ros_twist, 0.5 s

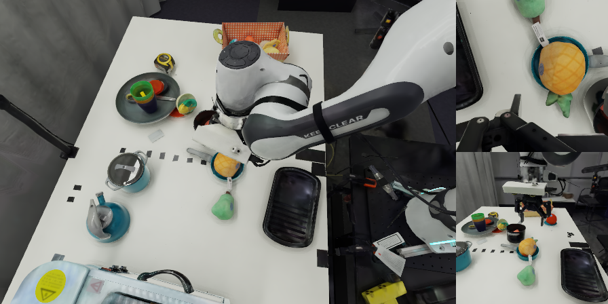R 598 -84 179, 0 0 -100, 95 -31 0, 88. Camera 563 245 832, 7 -43 -90, -99 -16 0

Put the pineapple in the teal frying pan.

twist: {linear: {x: 0.001, y: -0.001, z: -0.004}, angular: {x: 0.00, y: 0.00, z: 0.00}}
gripper: {position: 0.088}
